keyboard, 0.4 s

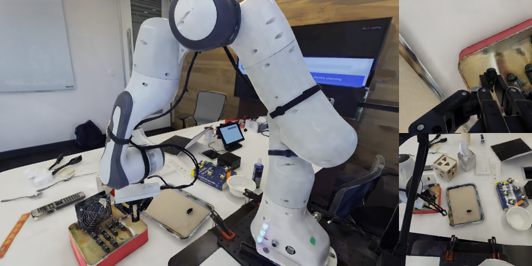R -205 551 561, 1 100 -4, -92 -1 -38, 15. Camera 664, 2 35 94, 100 -6 0

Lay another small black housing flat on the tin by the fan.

> a17 f2 s24 i9 q12 j6 x15
